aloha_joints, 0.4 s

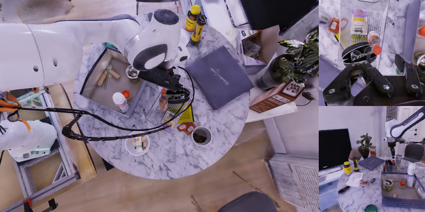R joints -19 27 19 -100 -21 121 -31, 634 -62 234, -9 -16 -98, -64 76 -7, 56. Camera 500 -288 942, 10 20 -98, 90 -44 0
[-0.333, 0.466, 0.333, -1.753, -0.362, 2.112, -0.534, 0.63]

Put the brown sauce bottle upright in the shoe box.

[-0.314, 0.492, 0.311, -1.718, -0.380, 2.097, -0.516, 0.62]
